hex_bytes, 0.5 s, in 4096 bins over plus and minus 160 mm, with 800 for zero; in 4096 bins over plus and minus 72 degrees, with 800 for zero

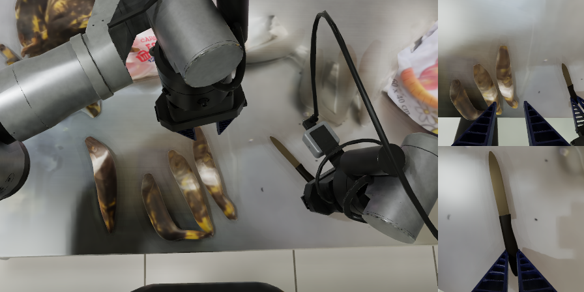R 270 833 158, -13 97 22, 85 -1 53, 13. L 66 737 221, 15 98 -8, 96 -13 24, 36. Camera 856, 11 96 26, 99 -11 0

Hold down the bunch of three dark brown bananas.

7EC7FF854800800800FFF800800800800800800A43
